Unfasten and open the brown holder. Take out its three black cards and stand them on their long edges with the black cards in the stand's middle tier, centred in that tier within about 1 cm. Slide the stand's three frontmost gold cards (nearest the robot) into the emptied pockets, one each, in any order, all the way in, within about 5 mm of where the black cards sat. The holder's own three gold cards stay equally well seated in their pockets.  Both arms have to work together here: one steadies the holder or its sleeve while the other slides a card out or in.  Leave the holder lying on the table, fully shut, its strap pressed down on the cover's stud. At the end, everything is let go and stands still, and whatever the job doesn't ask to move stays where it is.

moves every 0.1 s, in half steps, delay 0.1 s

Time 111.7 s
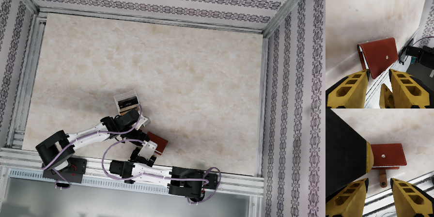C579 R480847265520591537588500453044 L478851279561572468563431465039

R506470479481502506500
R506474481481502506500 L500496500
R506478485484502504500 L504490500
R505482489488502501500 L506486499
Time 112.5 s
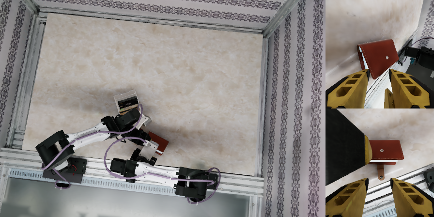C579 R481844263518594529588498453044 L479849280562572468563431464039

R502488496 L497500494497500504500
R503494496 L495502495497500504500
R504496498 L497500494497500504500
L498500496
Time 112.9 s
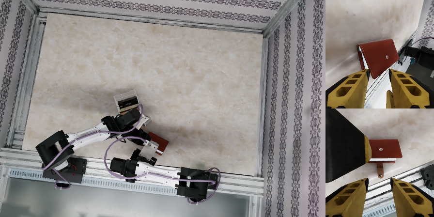C579 R481842262517595527588498452044 L479849279561572468563431465039

hold
hold
hold
hold
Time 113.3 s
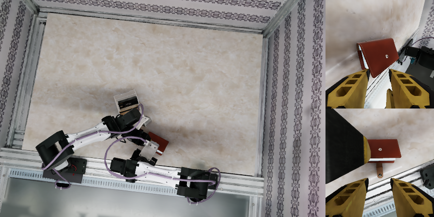C579 R481842262518595527588497452044 L479849279560573467564432465039

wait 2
L502492504
L507484507
L509478511
L512476517
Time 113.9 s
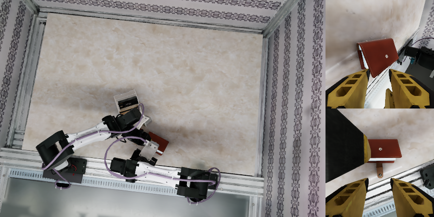C579 R481842262518595527588497452044 L480848279560573467565432466039

L512478519
L513480523
L517484522
L521488524
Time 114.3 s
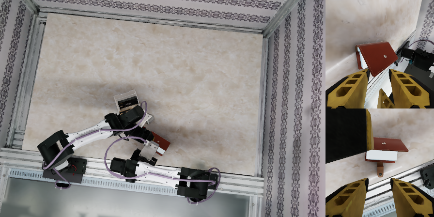C579 R481842262518595527588497452044 L483844281560573467565432466039

L526494529
L528498531
L529502537
L527504539
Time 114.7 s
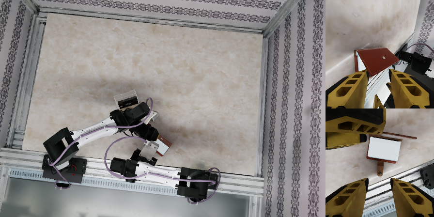C579 R481842262518595527588497452044 L489843285559573467565432465039

L516504530
L512506529
L507508527
L512510531
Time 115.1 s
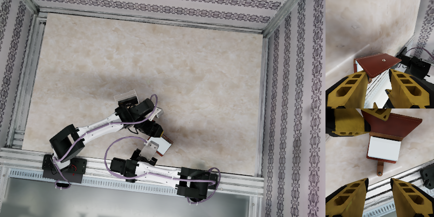C579 R481842262518595527588497452044 L493844288559574467565432465039

L505508526
L501508522
L500506520
L503508522
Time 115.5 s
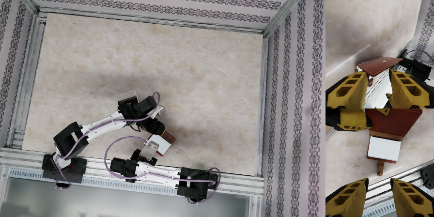C579 R481842262518595527588497452044 L495846291559574467565432465039

L505510524
L503510524
L503506524
L498502518
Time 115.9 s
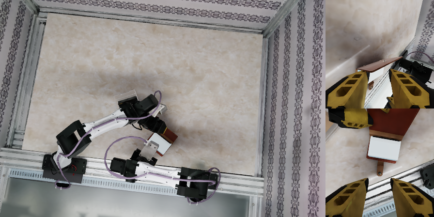C579 R481842262518595527588497452044 L496847293559574467565432465039

L496500515
L493500511
L493500511
L495500511
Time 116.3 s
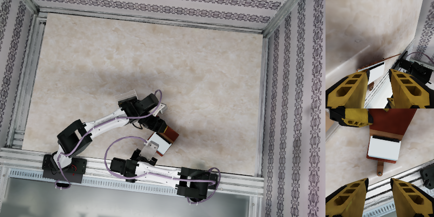C579 R481842262518595527588497452044 L497848293559574467565432465039

L495502509
L497502504
hold
hold
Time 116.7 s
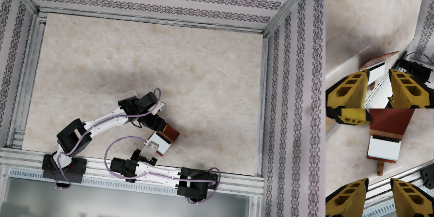C579 R481842262518595527588497452044 L496847295560573467564432465039

hold
hold
hold
R507500505495506505540 L518500498
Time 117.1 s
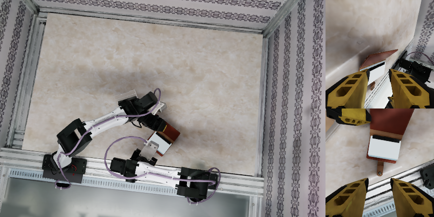C579 R481842262518595527588497452044 L496847295560573467564431465039

R513498510489512509540 L536500494
R520498514483518512528 L544502499
R521500508479518513509 L543506503
R524508501475516511505 L536512502
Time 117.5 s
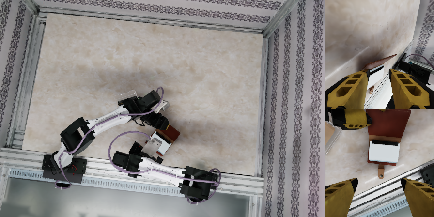C579 R483840266515596523583500445090 L500848297561572467563431465039

R524512495475512509500 L530518500
R519514490479506507500 L520514498
R512514482482500504500 L514514496
R506516479486498502500 L511512495
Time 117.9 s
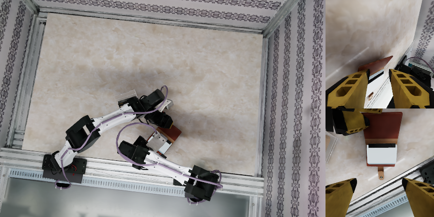C579 R486839269512598515578501437092 L504851299560572467564431465039

R506516479488496499500 L512512497
R506516481490498499500 L514514498
R508516483492498499500 L516514500
R507512487494498499500 L516512502
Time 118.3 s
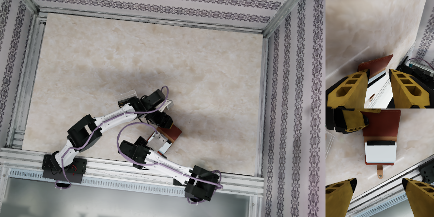C579 R486840268511599512578499438092 L504854299559573466565432466039

R501506492 L516506500
R498502496 L516500502
L516494502503498496500
L516494502503498496500
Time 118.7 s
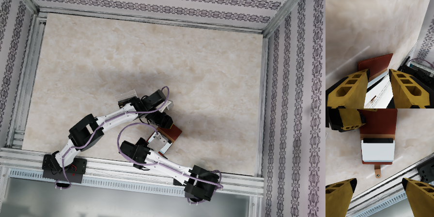C579 R487841267511599510578497438092 L503855298558573465565432467039

L516494502503498496500
L516494502503498496500
L516496500
L512498499
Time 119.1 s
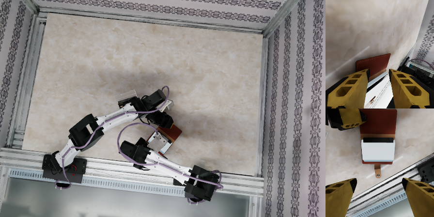C579 R486841267511599510578497438092 L504855299559573466565432467039

L508500497
hold
hold
hold
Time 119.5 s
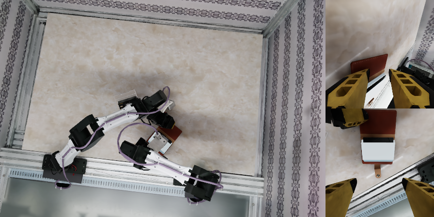C579 R487841267511599510578497438092 L506855298560572466564431466039

hold
hold
hold
L473488511512506499462
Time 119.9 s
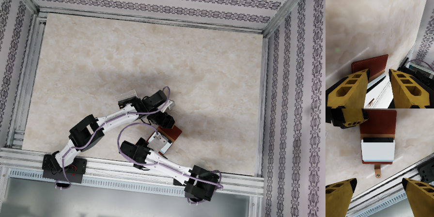C579 R487841267511599510578497438092 L506855299560573467564431466039

L448474520524512495462
L438468524526512495486
L420450524533516492500
L413432533543518487500
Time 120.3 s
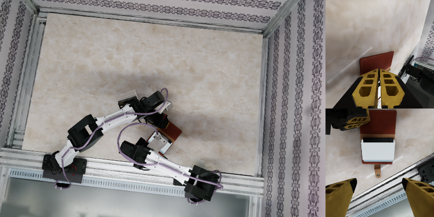C579 R487841267511599510578497438092 L501856299558575469563434459000

L426436525537516488500
L423444515541518487500
L416458504543520489500
L428470501533516492500
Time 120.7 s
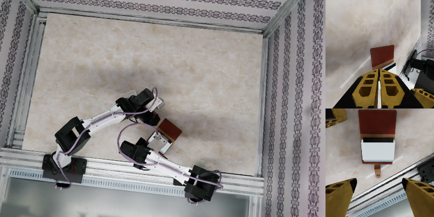C579 R487841267511599510578497438092 L491850302559577477556440444000

L430460506539518487500
L429456513546520484500
L434464506537516488500
L444464491541516487500
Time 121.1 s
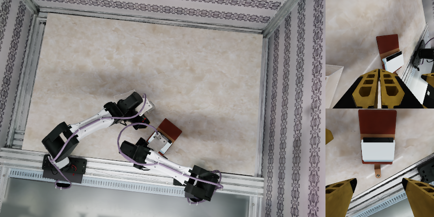C579 R487841267511599510578497438092 L480848301560579483550448431000

L452472473546518484500
R518500518495500505500 L442480453551522486500
R537502536489500509500 L445476446554524483500
R550504548484500514500 L456470449558526481500
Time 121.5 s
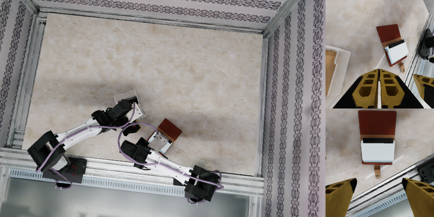C579 R488841269511599509578497437092 L470847296561579492542459419000

R546504549482494516500 L456474451558524481500
R538508544480488517500 L493480459558522481500
R533508542480484519500 L528486464558522481500
R518522536484484516500 L559490471558522481500
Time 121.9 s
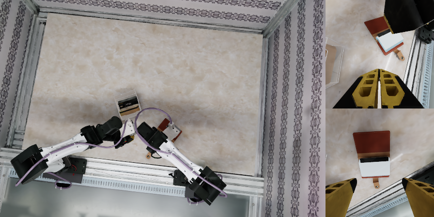C579 R499842278506600502574497433092 L466846285566575502527479406000

R502536532489484511500 L568494476556518481500
R489548529493486509500 L570500479556514483500
R486554532493488507500 L564502482552512484500
R487542528495492507500 L544494495542508485500
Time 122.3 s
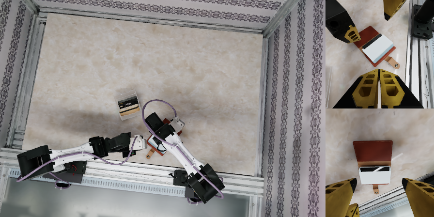C579 R502846283503600498577497436092 L477847276571570509512500401000

R486526520497494506500 L539492509531502486500
R485514510499496506500 L538494518521498487500
R488512503497498504500 L540500513515498490500
R490512501495498505500 L534486512511498489500
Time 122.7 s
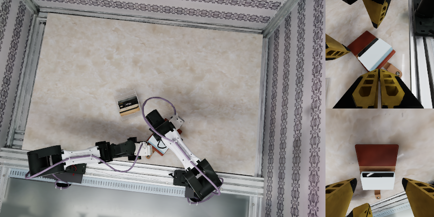C579 R502848286502600499578498438092 L482850275572567515509512401000

R492512499495498505500 L536474512510500487500
R492510499 L536472512508500487500
R496508498 L533480510509500489500
R498504500 L529486507507500491500
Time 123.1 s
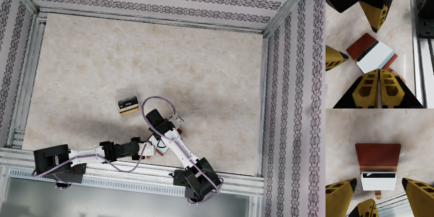C579 R501849286500600497579498439092 L487851276573566516509514401000

L525486505507500491500
L527484507507500491500
L527482507507498491500
L521480508507498491500
